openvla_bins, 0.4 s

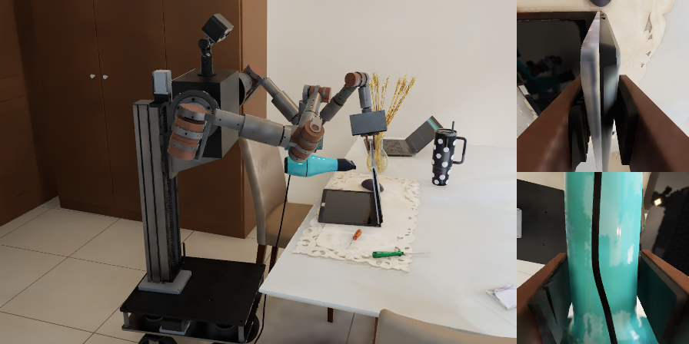R 169 -41 2029, -1 87 49, 100 -1 5, 39. L 471 -104 2177, 14 99 5, 96 -12 -24, 15. Base. Camera 873, 0 -94 -34

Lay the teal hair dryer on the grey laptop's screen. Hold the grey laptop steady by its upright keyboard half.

134 133 143 128 131 129 0 128 128 128 128 128 128 0 128 128 128
